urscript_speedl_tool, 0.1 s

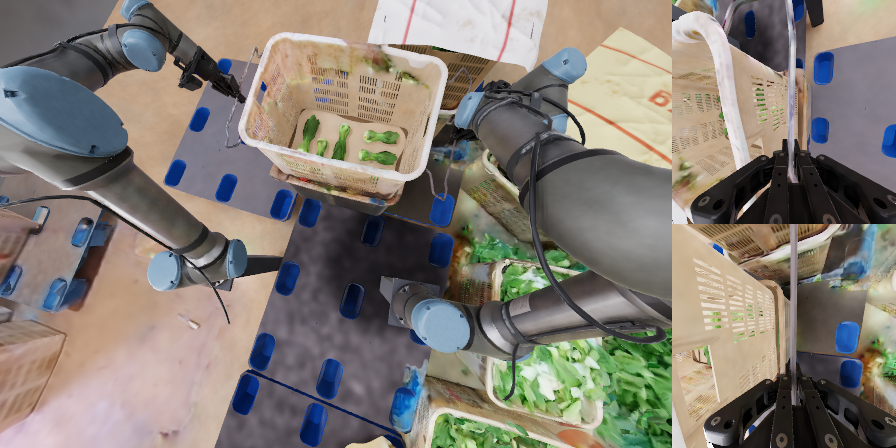R 381 696 430, -29 96 7, 91 30 -28, 9. L -425 636 610, 42 90 -11, -86 43 28, 10. Camera 1295, -8 98 17, 100 8 0

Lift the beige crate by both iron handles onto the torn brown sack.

speedl(in_tool([-0.001, -0.021, 0.053, 0.43, -0.01, 0.00]), a=5) # right
rq_move(254) # right
speedl(in_tool([-0.001, 0.007, 0.023, 0.25, 0.01, 0.03]), a=5) # left
rq_move(255) # left
